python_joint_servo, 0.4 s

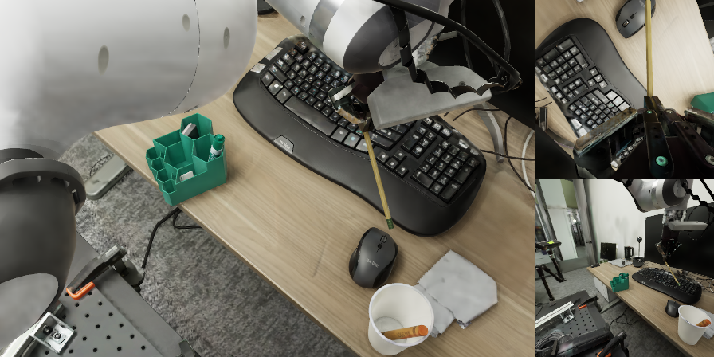R joints -14 31 11 -89 -2 121 -68, 697 -46 237, 2 8 -100, -90 45 2, 6. Camera 257 -294 873, 37 37 -85, 71 -70 0
arm.servo_j([-0.249, 0.542, 0.196, -1.555, -0.037, 2.108, -1.178])
arm.gripper.move(0.006)

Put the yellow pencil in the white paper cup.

arm.servo_j([-0.745, 0.449, 0.334, -1.647, 0.479, 1.828, -2.089])
arm.gripper.move(0.000)
